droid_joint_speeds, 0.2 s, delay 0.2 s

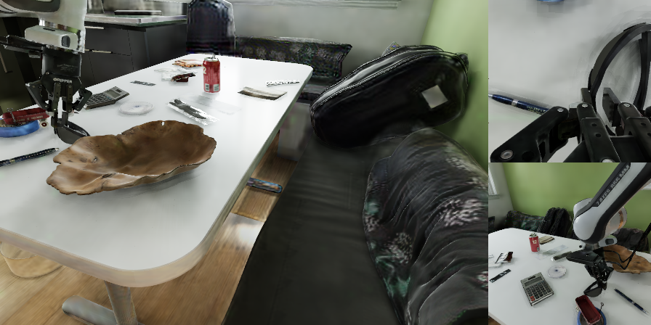R joints 59 39 -35 -113 33 124 90, 464 230 45, -31 -5 -95, 95 1 -31, 20. Camera 274 -522 328, 66 56 -51, 66 -75 4

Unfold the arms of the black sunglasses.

[0.08, -0.10, -0.04, -0.16, 0.03, 0.34, 0.00, 0.78]
